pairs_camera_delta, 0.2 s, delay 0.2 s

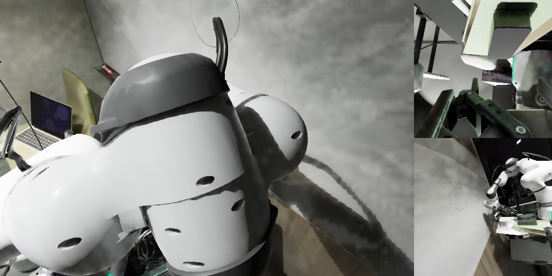R -170 110 725, -78 62 7, 49 69 -53, 80. Camera 757, 0 -72 -70

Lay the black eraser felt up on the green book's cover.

position x=+0 y=-1 z=+2 rotation rx=+0.7 ry=+0.0 rz=-0.1 grip=+1
